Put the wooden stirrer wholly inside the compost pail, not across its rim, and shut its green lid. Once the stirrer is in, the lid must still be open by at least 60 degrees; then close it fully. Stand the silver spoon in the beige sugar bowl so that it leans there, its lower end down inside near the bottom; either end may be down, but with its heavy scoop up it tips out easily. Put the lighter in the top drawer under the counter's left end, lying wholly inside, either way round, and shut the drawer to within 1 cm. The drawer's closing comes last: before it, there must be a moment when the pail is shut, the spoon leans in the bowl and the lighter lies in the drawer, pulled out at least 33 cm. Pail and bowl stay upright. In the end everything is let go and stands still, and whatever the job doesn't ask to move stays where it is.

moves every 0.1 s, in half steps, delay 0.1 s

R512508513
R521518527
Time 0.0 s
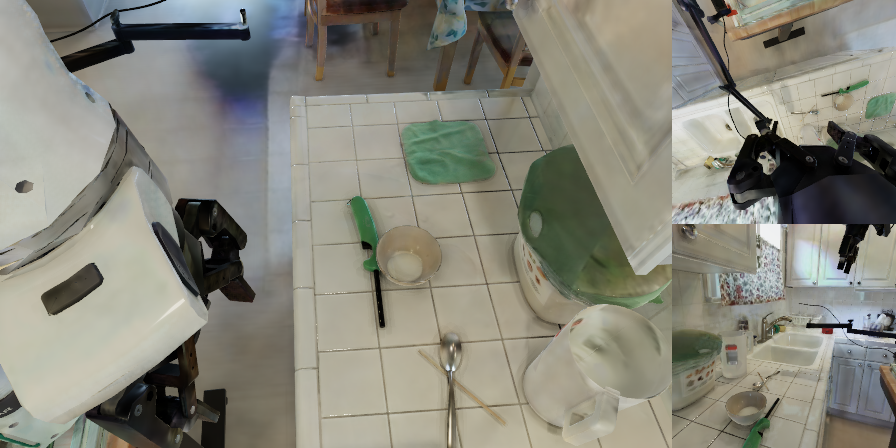C556 R482590281520598499519497598087e351529301

R546538556
R567554583
R590572612501502496500
R603584627
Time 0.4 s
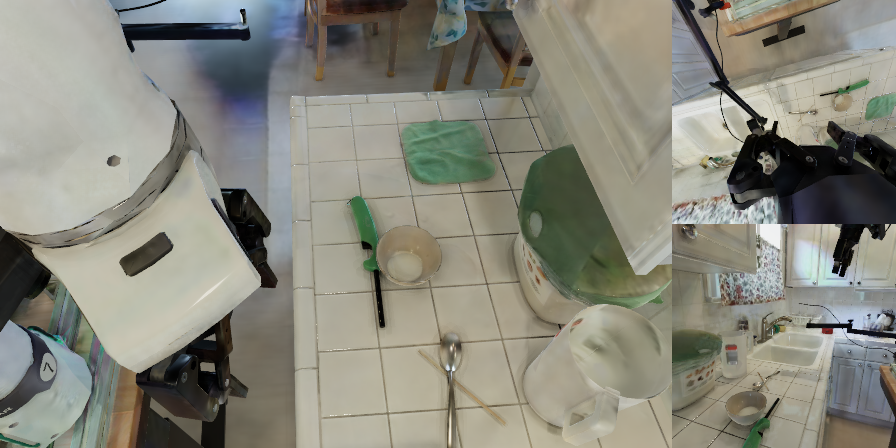C556 R489596290520598498518498598087e356526301

R611590637503506495494
R613594637503508495494
R615594637502510492460
R617592638502510490460
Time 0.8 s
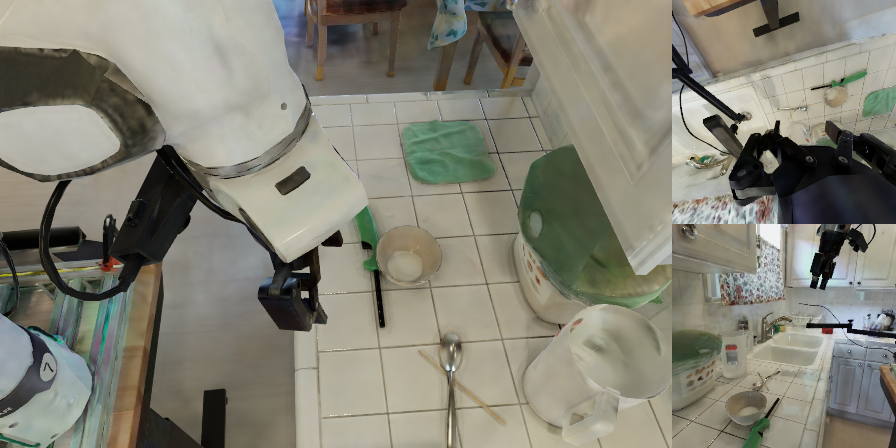C556 R504610310524597496519499598079e372521303

R621588639500510488460
R623586637499512485460
R626586633496514481460
R629588632496514477460
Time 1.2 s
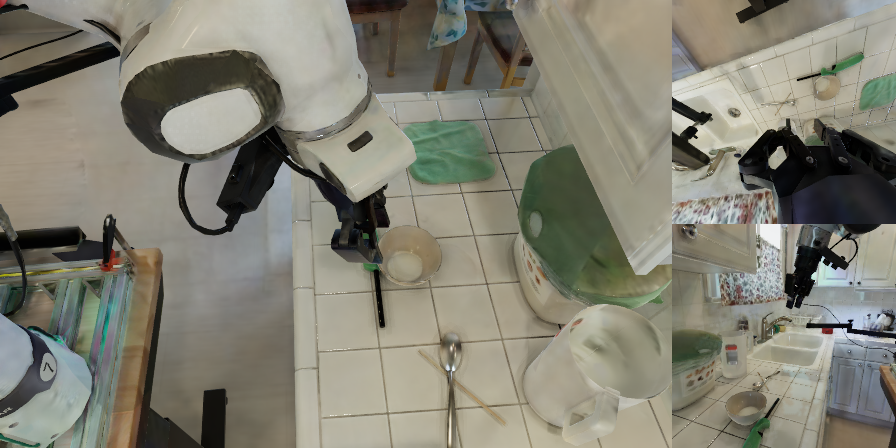C556 R519623331531595493523499597037e393518306

R631588630495516475463
R631590630497518473473
R634590633496522469483
R638590638495522464493
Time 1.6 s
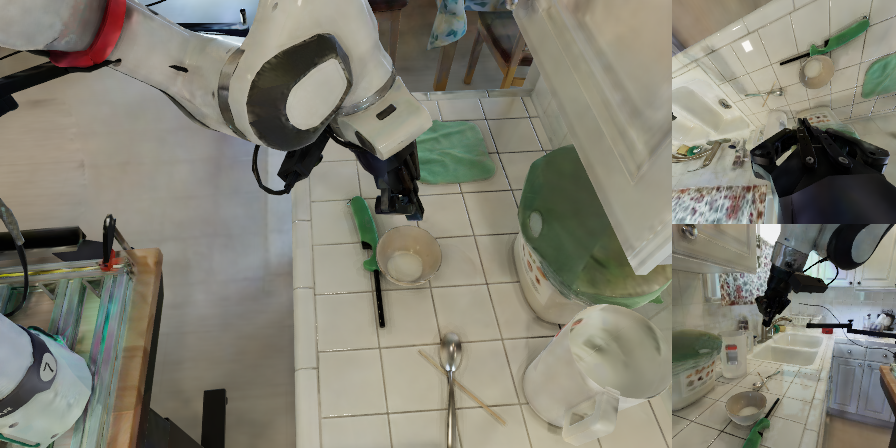C556 R534636349544589485530501595000e417523310

R637592642490526459500
R639592640486528456500
R641590641481530451500
R641590641476532448500
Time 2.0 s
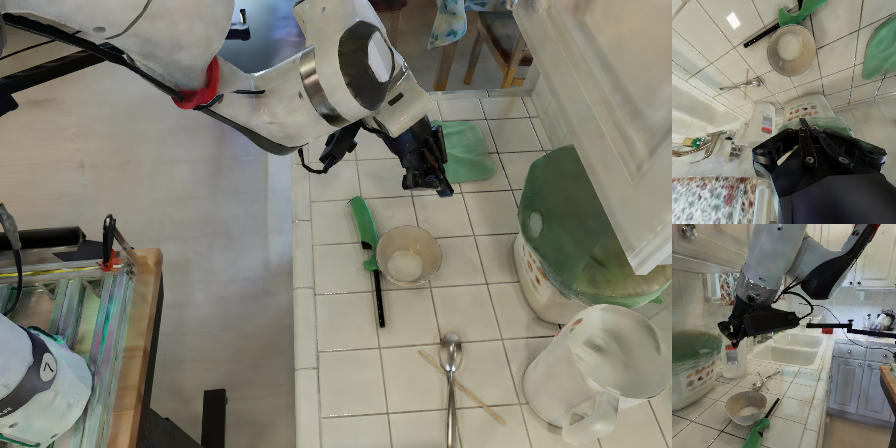C556 R550650369558577474540500591000e439537319

R633584629474532448500
R627578621474530448500
R607562595478526457500
R592546571481520464500
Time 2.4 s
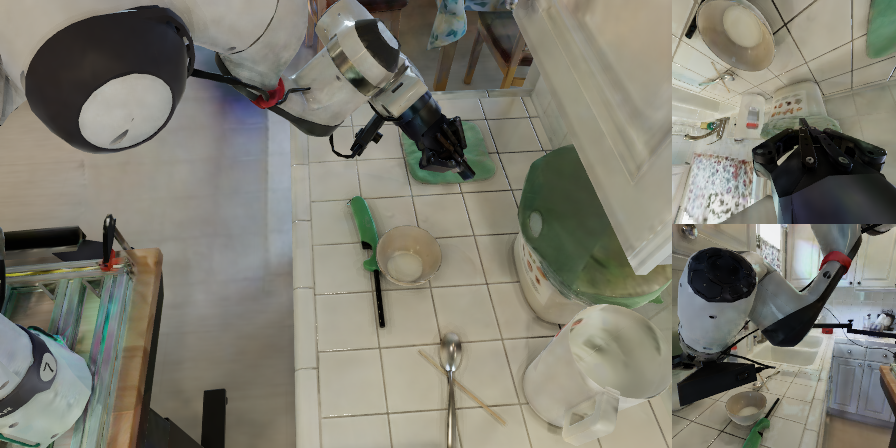C556 R564662386569557456553502585000e451559338

R569522542489514475500
R551504520493508482500
R535490507498506489500
R524482501498504491500
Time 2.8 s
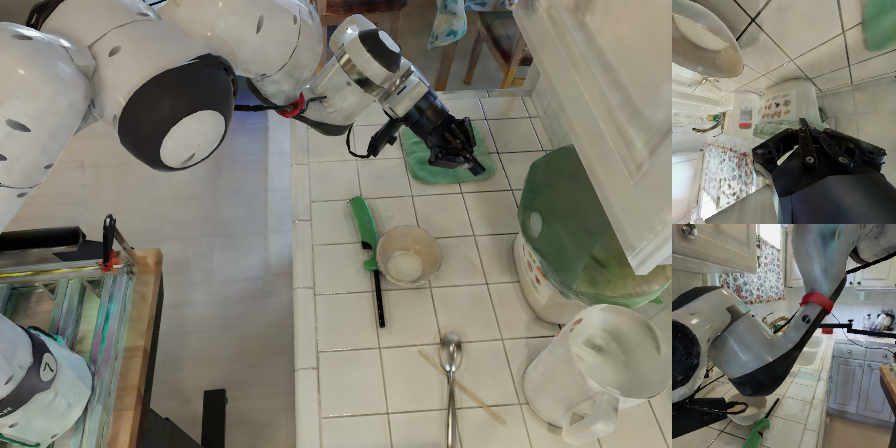C556 R571667392571549450557501582000e454574347

R516482501497502493500
R510486500
R506492501
hold
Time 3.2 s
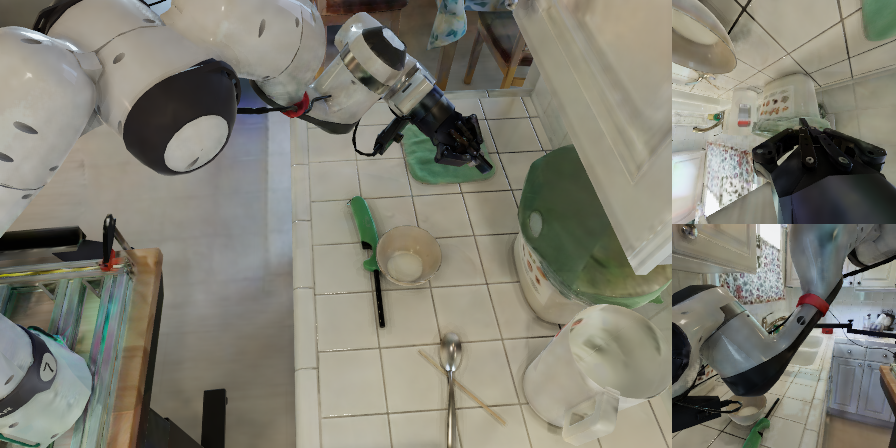C556 R573665392572548449558500581000e454576347

hold
hold
hold
hold
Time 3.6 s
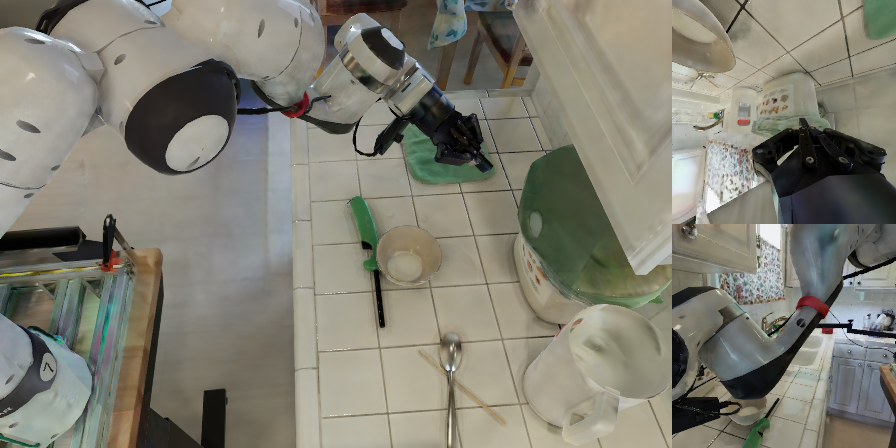C556 R573665392572546449558500581000e454577348

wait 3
R519500498500494502500
R538500495500490502500
R563500492502482502500
R583506492504476503500
R582510490503480505500
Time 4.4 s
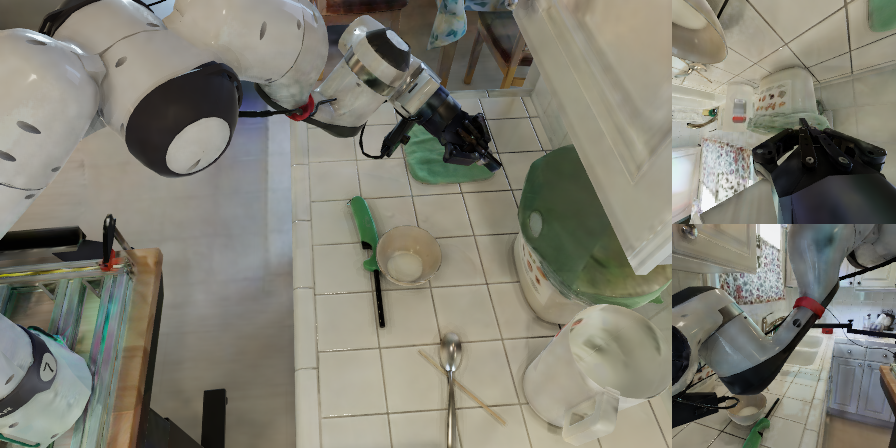C556 R579663391576545452553500585000e455578347

R572512488503486505500
R554508497503490505500
R540502504504492503500
R525490509504494503500
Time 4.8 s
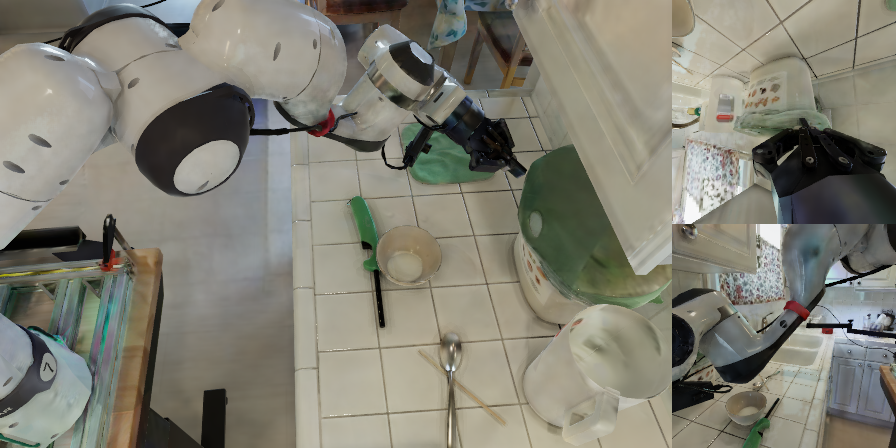C556 R588663388577545455550501587000e458580344

R515480509504494503500
R509470506502494502500
R504460503502496500500
R502444498498496498500
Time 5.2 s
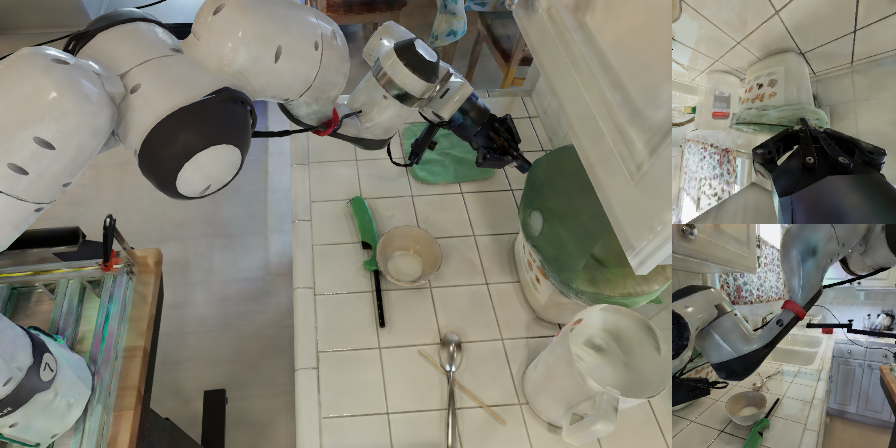C556 R589661389578545456549500587000e458581344

R503430496497496493500
R500434488494494491500
R496446479492494488500
R490470459489490482500
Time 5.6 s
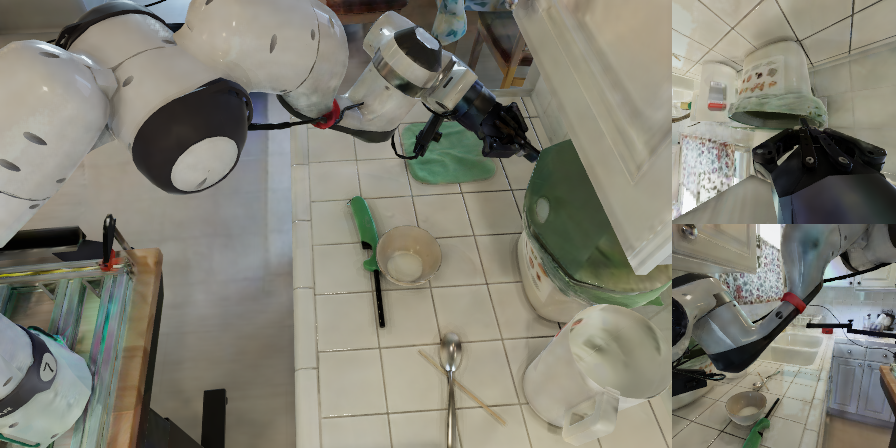C556 R591653389581540457547500588000e457578344

R487486442489486475500
R482498415491480474500
R478502396493476476500
R475498379496474481500
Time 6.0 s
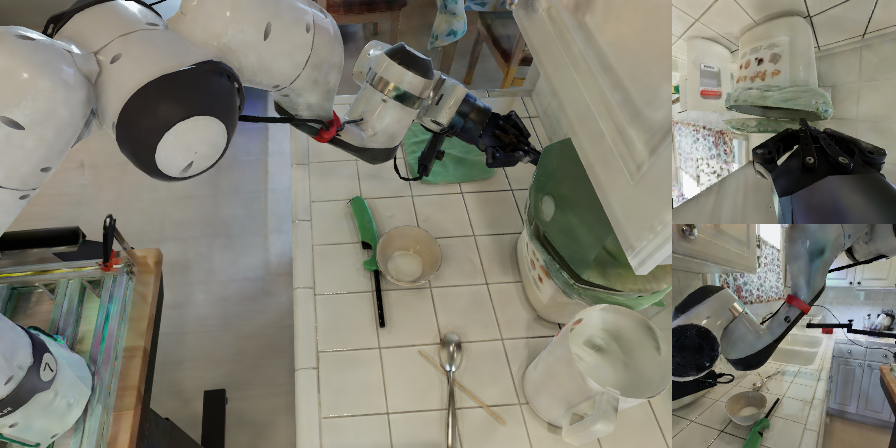C556 R592653381589523461540501592000e456573343

R473492372497474485500
R468488387501478494500
R464486407504482501500
R468472436507486505500
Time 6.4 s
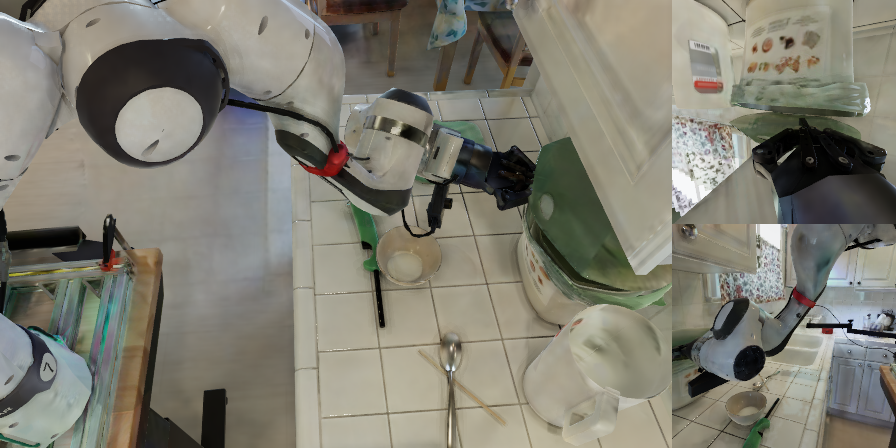C556 R593652365595512471529503596000e455565340

R473460460509488506500
R482436476509490506500
R491420484507494505500
R501410484505496503500e481436453
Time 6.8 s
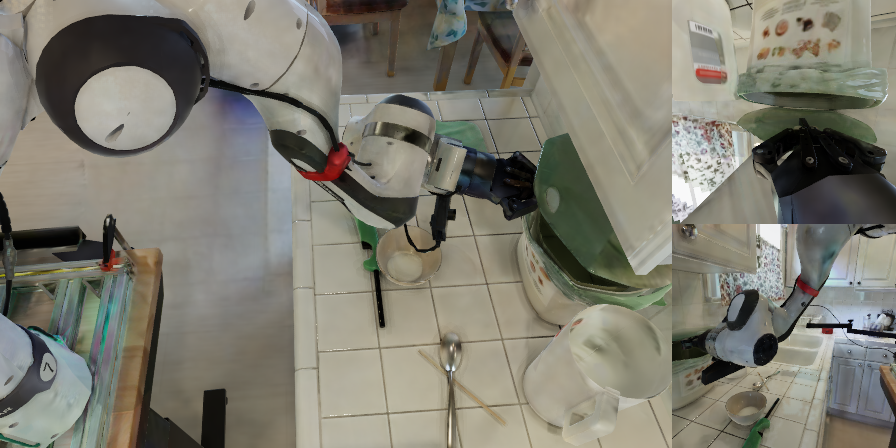C556 R593644362596511475525502597000e453559337

R509406485504496503500e485442454
R519410486
R527414487501498504500
R536420493
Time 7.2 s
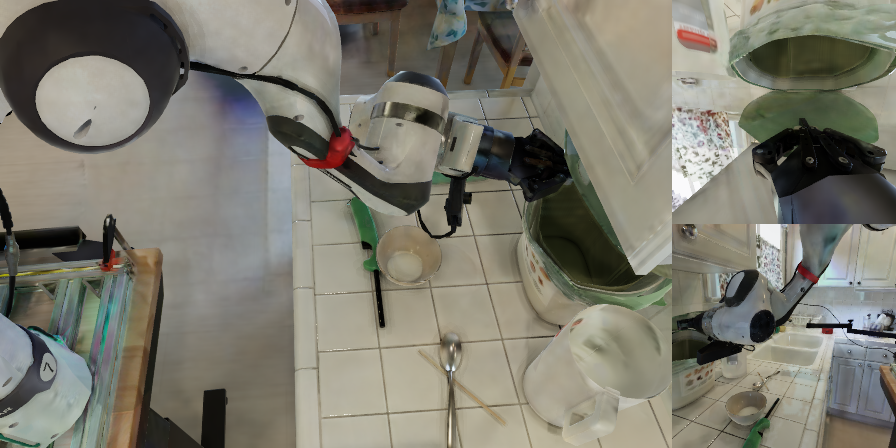C556 R597630361597509476524500597000e452554333

R544428497502498502500
R546444497
R544456497503498505500
R531478498503500507500
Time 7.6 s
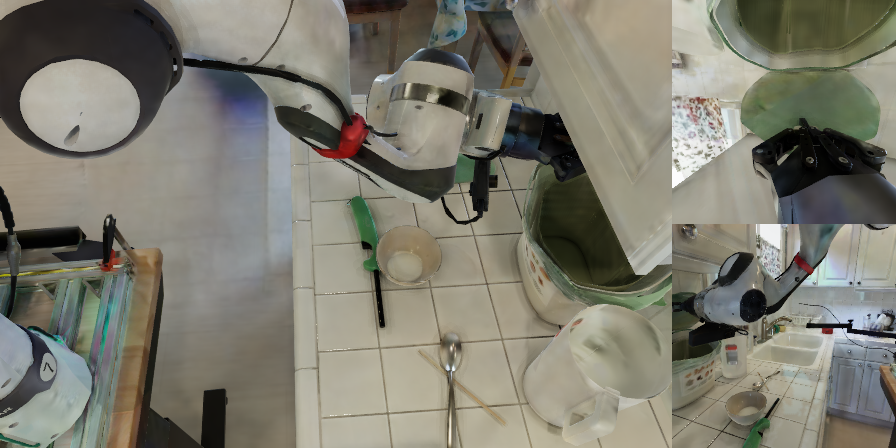C556 R604618361597506477523501597000e452553331

R519498498503500507500
R509512498504500509500
R504518499504500509500
R502518498504500509500
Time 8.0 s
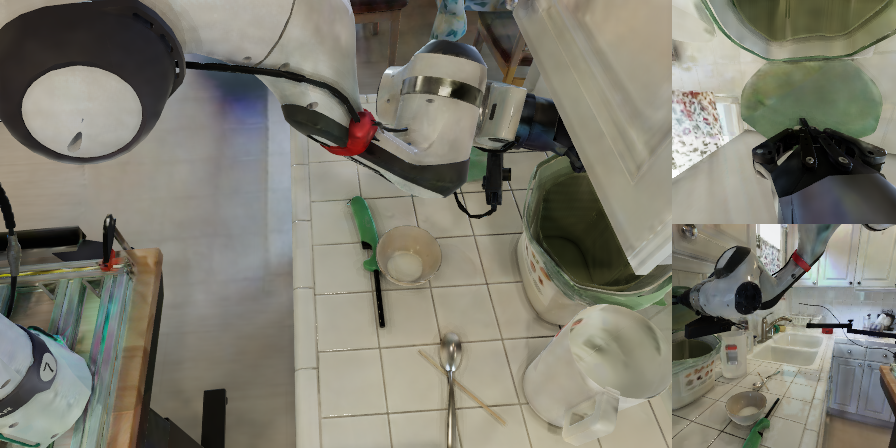C556 R606616361597505477523501597000e453553330

R503518496504500509500
R503516496504500509500
R503512496503500507500
R500506498
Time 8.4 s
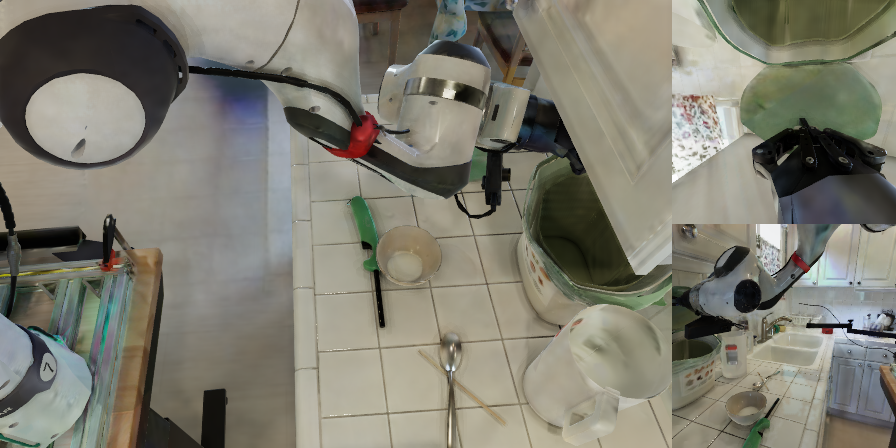C556 R606617360597508477523500597000e453554330

hold
hold
hold
hold
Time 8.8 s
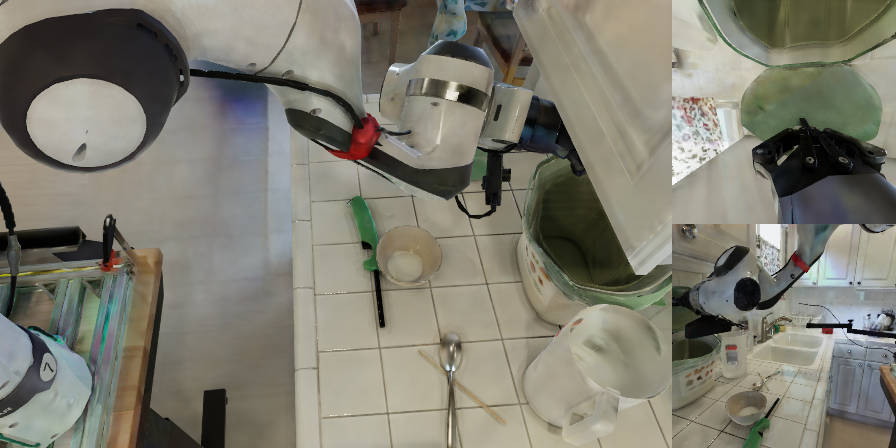C556 R606618361597509477523500597000e453554329

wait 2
R479500504
R462502509
R441504511500502500500
R423502509
R420504492502510502500
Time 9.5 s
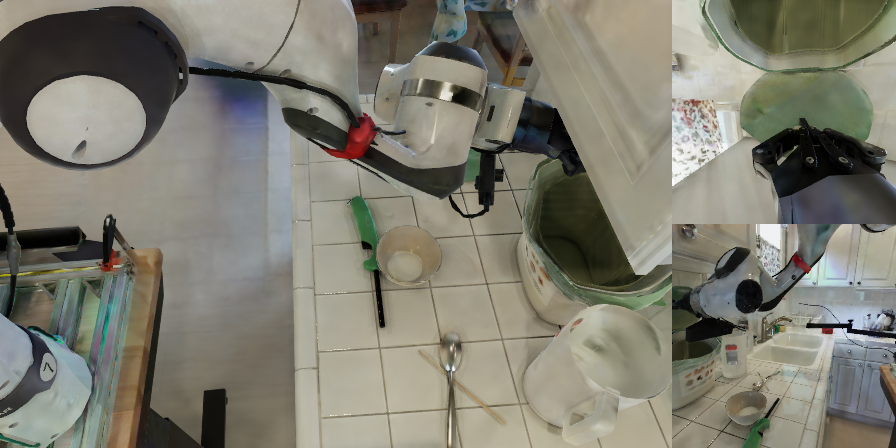C556 R603621363597511478522501597000e452553330

R421510476505516507500
R423530448509528518500
R423548427509536526500
R413574403515546538500
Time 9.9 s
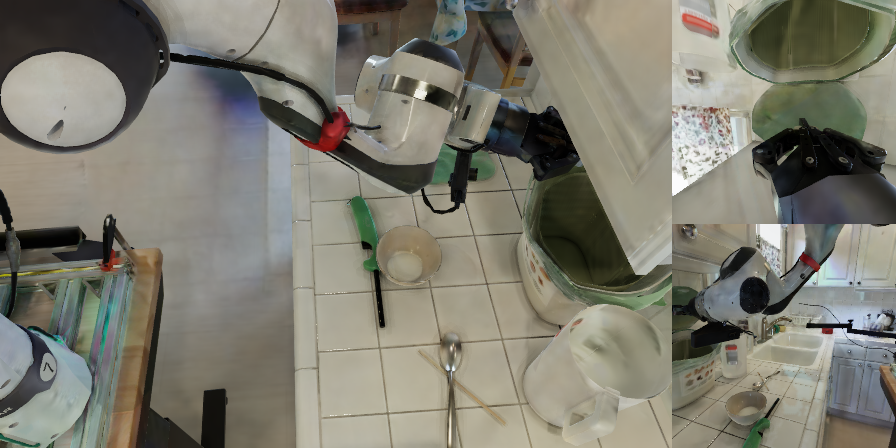C556 R594627359592521468533499595000e450550330

R406594389520554545500
R400608376527560548500
R397614371531562549500
R396616369537564548535
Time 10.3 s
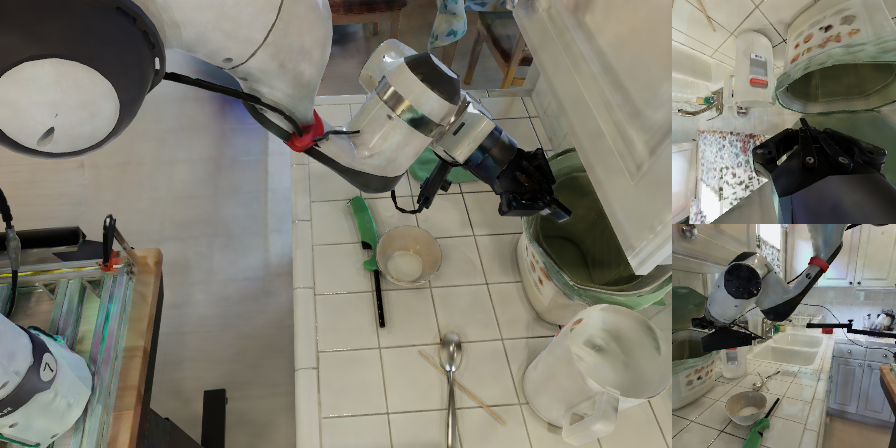C556 R583645344571549450559497581000e451549326

R396618369542564545535
R397620371547564542540
R399624374551564539533
R404624379558564534523
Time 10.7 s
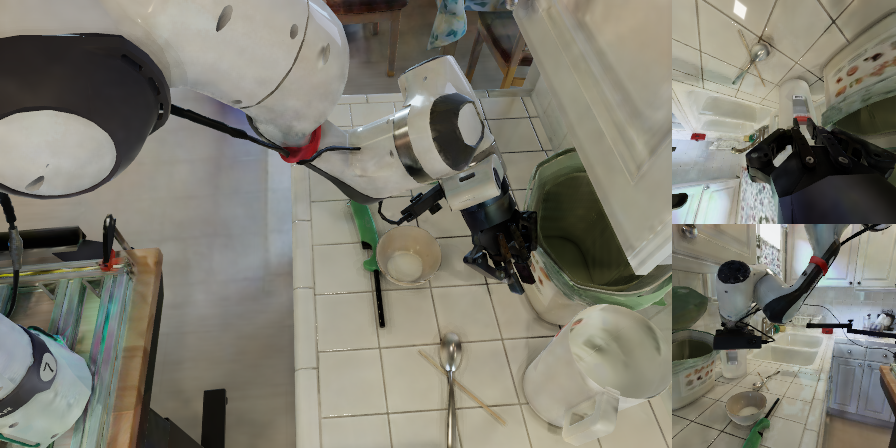C556 R569664325538576447583497556032e454549317

R409624384563564531513
R415618387566566526500
R416612389569566524500
R424600403564562517500
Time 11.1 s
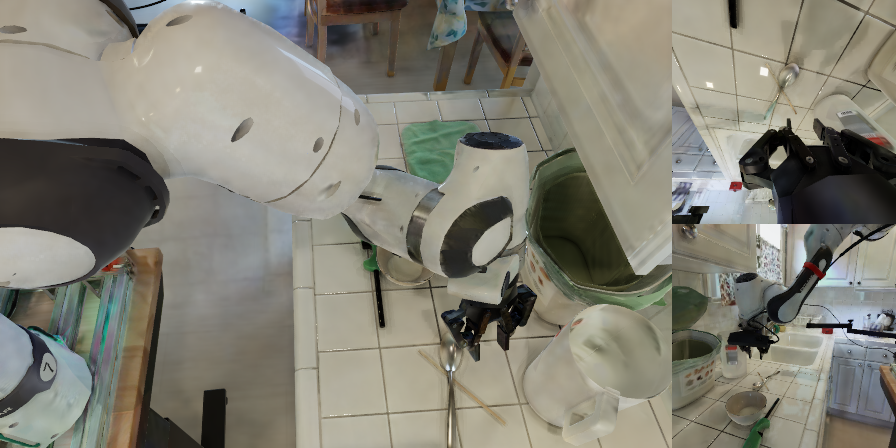C556 R559682307511595469597496523045e458551302

R429590414560558514500
R440570441547546509500
R448554463537536507500e497512434
R459534490521522506500
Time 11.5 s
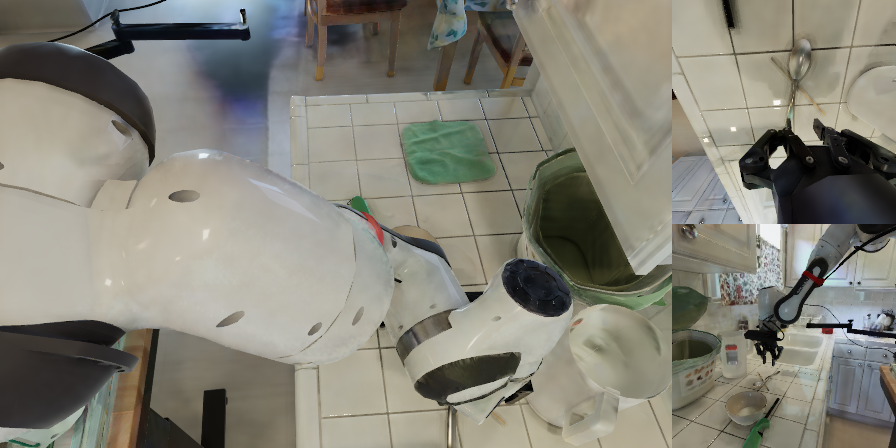C556 R553693292502600496600497496045e459554287

R465518509511510506500
R470508518503504505500
R472506519
R471506513501502506500
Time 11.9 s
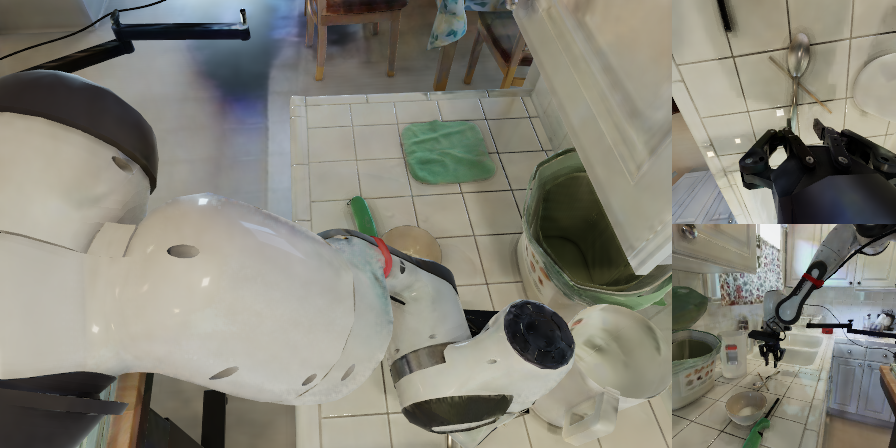C556 R552695293502600500600498493045e459555283

R470506506499502506500
R473504503499502506500
R481500502
R488496500
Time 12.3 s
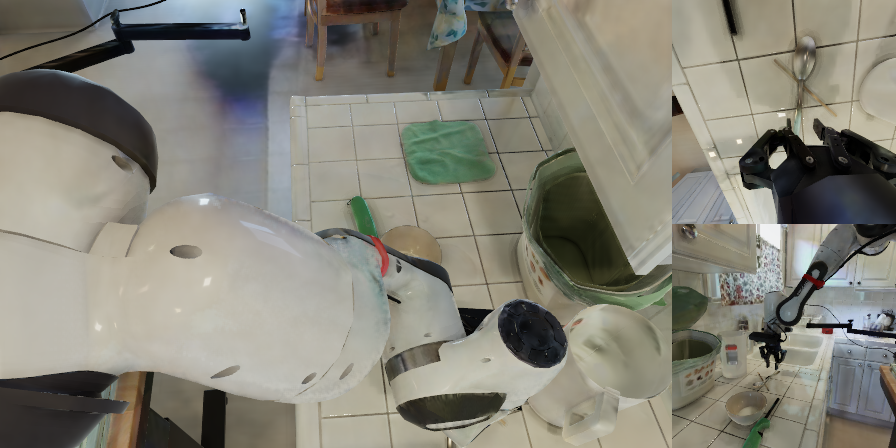C556 R549696294500600501600500492045e459555283

R492492498
R496492497
R496492497
R496496497
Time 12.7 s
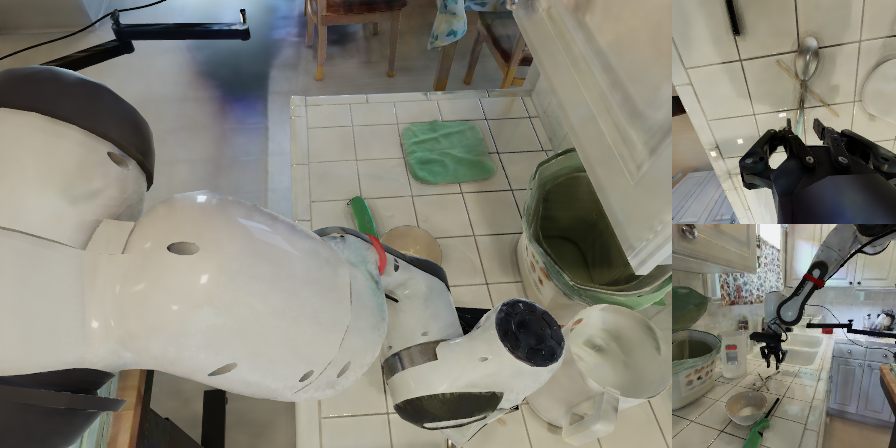C556 R549695294500600501600500492045e459554283

R496498497
hold
hold
hold
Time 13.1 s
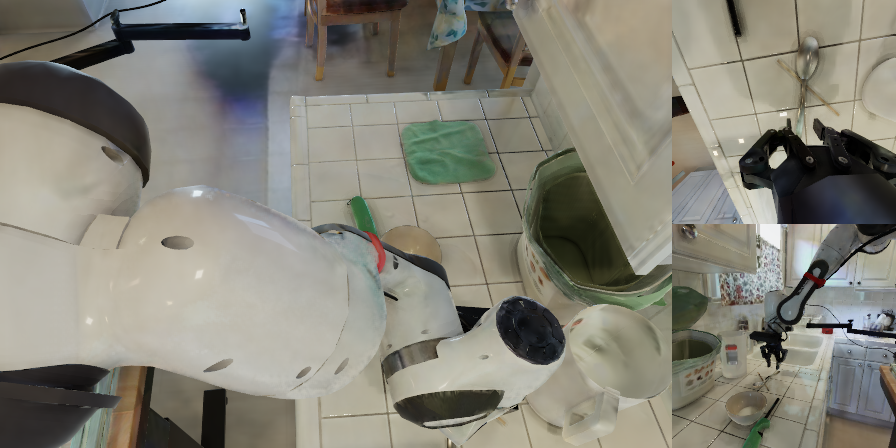C556 R548695294500600500600500492045e459554284

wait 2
R504516493500506500500
R502530488500514500500
R504544489500514498500
R505556493500512498500
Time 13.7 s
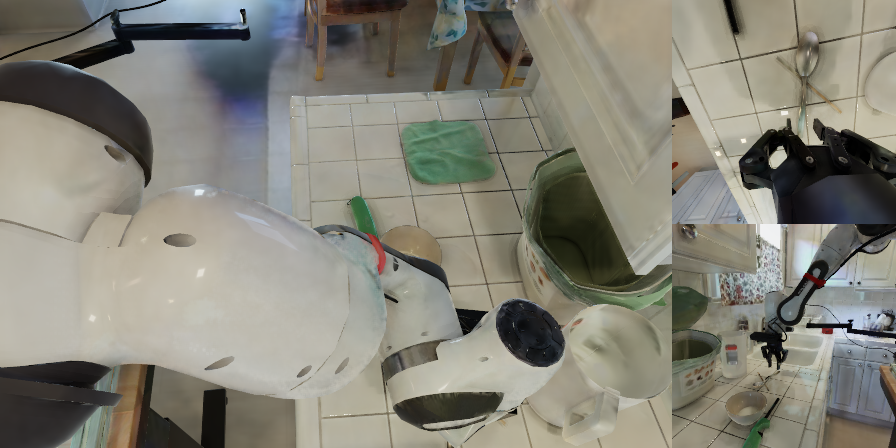C556 R547696291499600499599501487045e459555284

R510562500503506496500
R515564505503504496500
R521560506503502495500
R525554505503500495500
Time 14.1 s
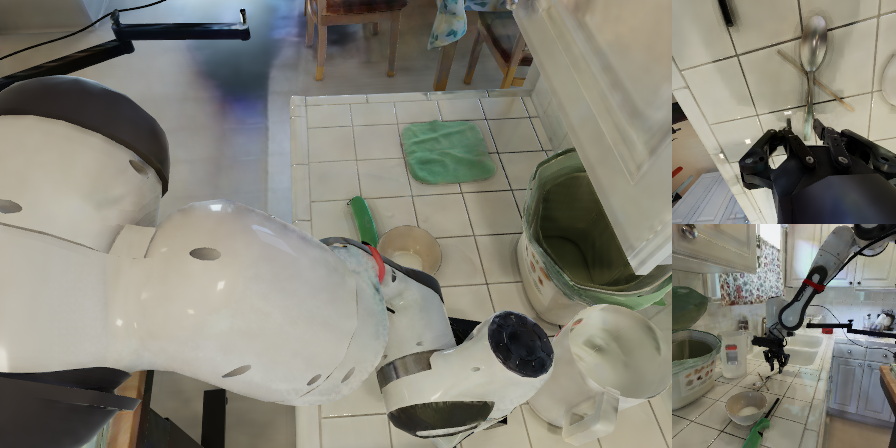C556 R545703291497600499599503484045e461557284

R526540503503500495500
R526530503501500494500
R526522503502498492500
R524520503502498492500
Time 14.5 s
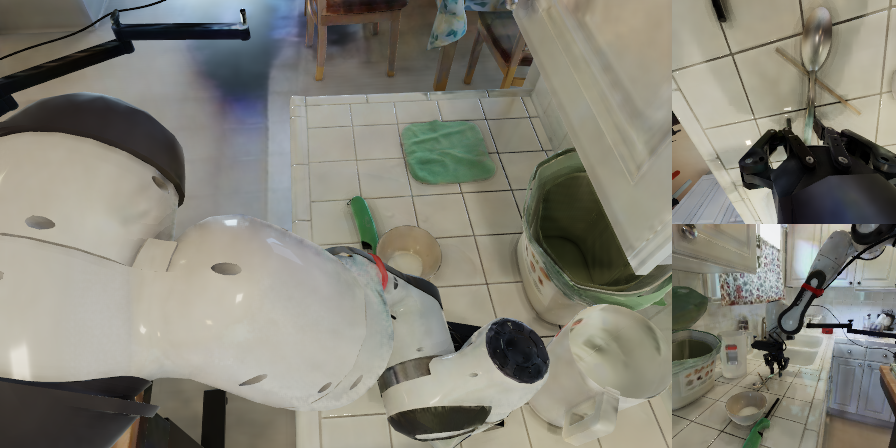C556 R546705291497600499599503483045e462560284

R522520504501498494460
R520520502501498494460
R518518502501498494460
R512514500501498496468
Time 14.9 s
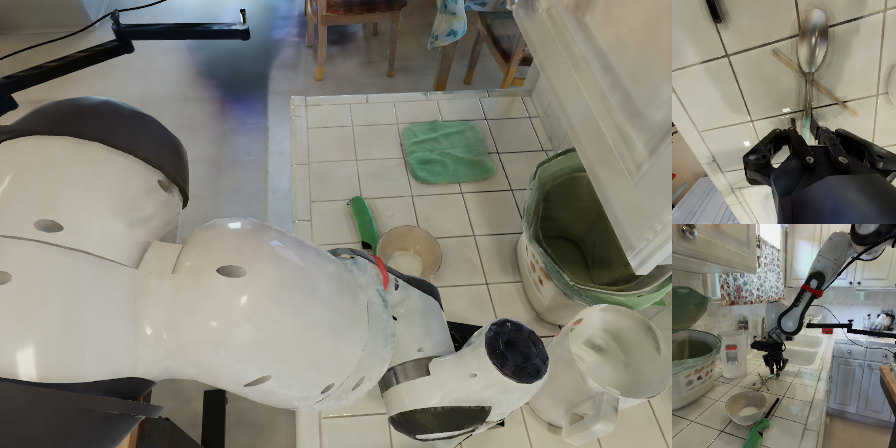C556 R548707292499600500599501483021e463561284

R506510499500498498478
R500510500500498500486
R498510500500498500486
R498510500500500500486
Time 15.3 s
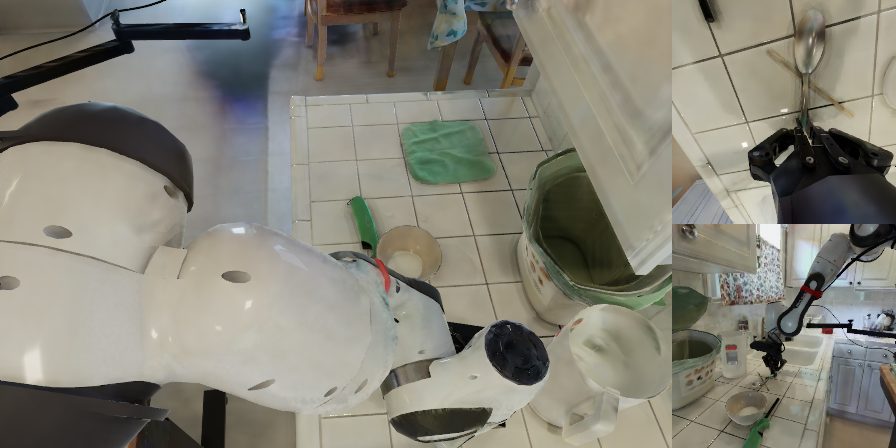C556 R549707291500600500599500484014e463561284

R498510500
R498510500
R498510500
R498510500
R498510500
R498510500
R498510500
R498510500
R498510500
R498510500
R498510500
R498510500
R498510500
R498510500
R498510500
R498510500
R498510500
R498492500
R498474500
R498454502
R497432505500498502490
R490416520493494503490
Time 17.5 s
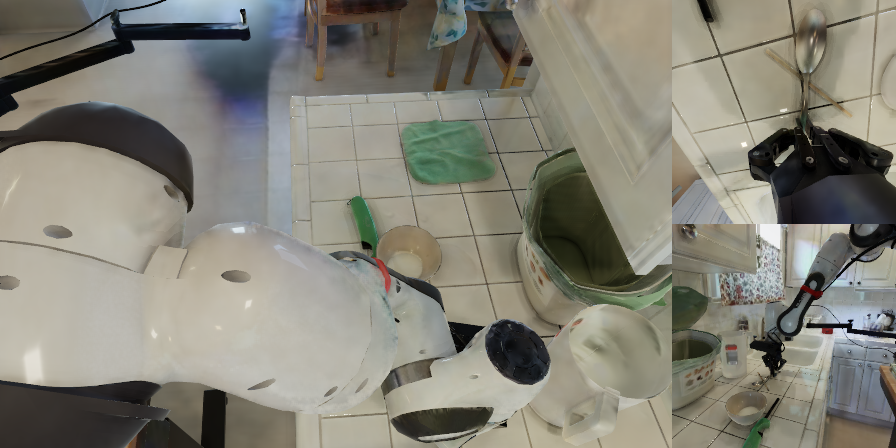C556 R550705292501600500599499484014e463560285

R481404535487488504490
R469386561476480505490
R457372583466476505490
R449362600458474506490
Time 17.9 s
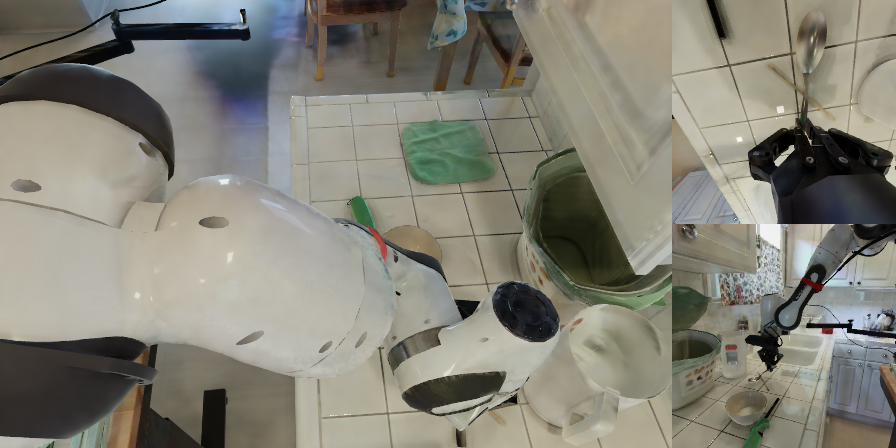C556 R551695300502600493600497494014e460554291

R447356603453472503490
R450374594451472500490
R453394582451474498490
R458424575449476498490e455466593
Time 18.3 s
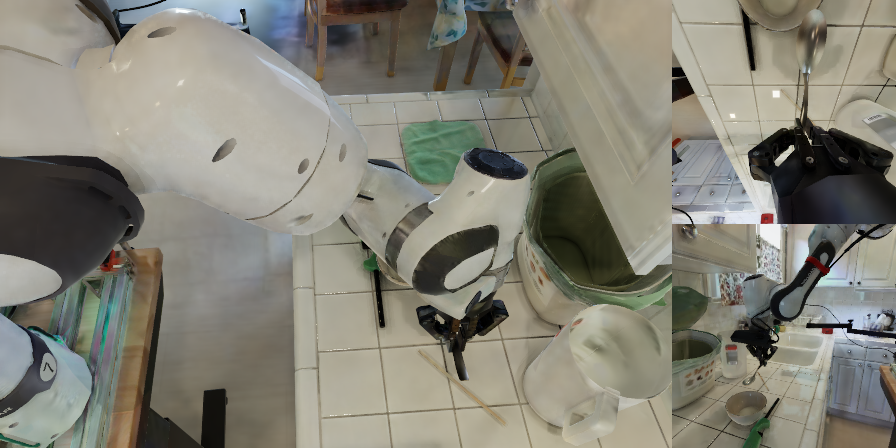C556 R548679320506596471599497511014e455547306

R465444574449478498490e469488594
R475460562456482497490
R485468552462486496490
R496476522476492497490
